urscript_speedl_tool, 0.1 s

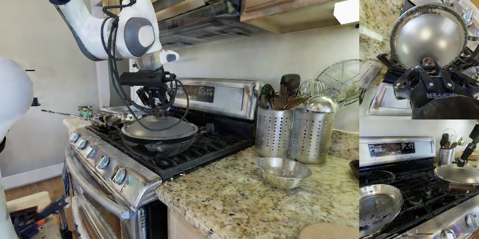R -66 124 686, 13 93 35, -94 0 35, 42. Camera 297, 0 21 98, 100 0 0

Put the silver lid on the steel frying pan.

speedl(in_tool([-0.096, 0.079, -0.103, 0.02, 0.02, 0.01]), a=5)
rq_move(251)
